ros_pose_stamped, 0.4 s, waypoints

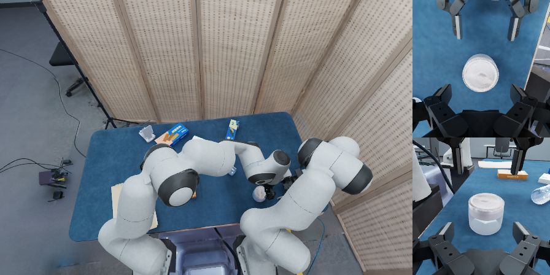R 274 -392 59, -19 93 -31, 98 20 2, 85. L 264 -313 122, -1 1 -100, -97 -23 1, 85. Camera -106 -13 1163, 56 -2 -83, -4 -100 -1
right_pose: {position: {x: 0.2737, y: -0.3921, z: 0.0586}, orientation: {x: -0.506, y: -0.633, z: -0.376, w: 0.448}}
right_gripper: {position: 0.0850}
left_pose: {position: {x: 0.2640, y: -0.3131, z: 0.1219}, orientation: {x: 0.783, y: -0.621, z: -0.006, w: 0.000}}
left_gripper: {position: 0.0849}

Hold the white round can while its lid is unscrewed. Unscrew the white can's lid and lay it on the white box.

right_pose: {position: {x: 0.2752, y: -0.3876, z: 0.0470}, orientation: {x: -0.523, y: -0.602, z: -0.393, w: 0.457}}
left_pose: {position: {x: 0.2660, y: -0.3194, z: 0.1067}, orientation: {x: 0.785, y: -0.619, z: -0.003, w: -0.001}}
